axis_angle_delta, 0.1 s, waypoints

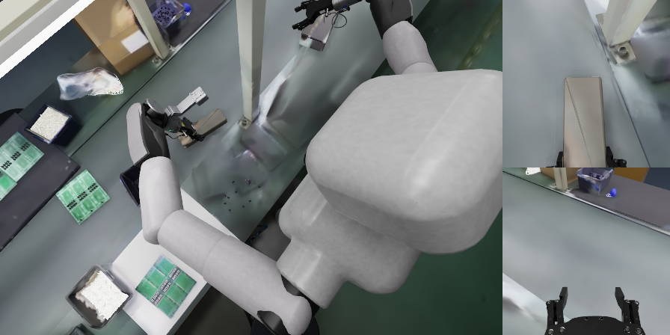R 459 -543 150, 70 38 -61, 49 -87 2, 70. L 512 10 14, -10 -36 -93, -97 26 0, 62. Camera 118 163 873, 15 -19 -97, -78 -62 0

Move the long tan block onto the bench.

left position: -0.1 0.1 2.6; rotation: -0.57 -0.82 0.01 0.2; gripper: 2.1
